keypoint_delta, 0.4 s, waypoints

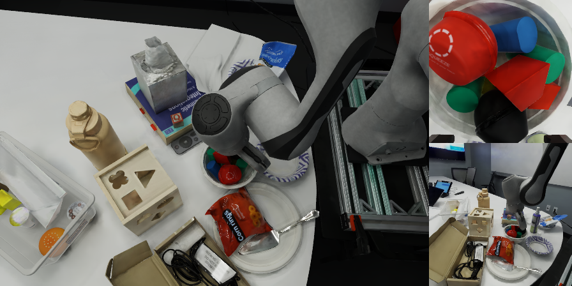R 62 670 335, 23 93 27, -72 -2 69, 64. Camera 777, 1 89 45, 100 -1 0

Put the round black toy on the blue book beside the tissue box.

R507537511497500503504500496
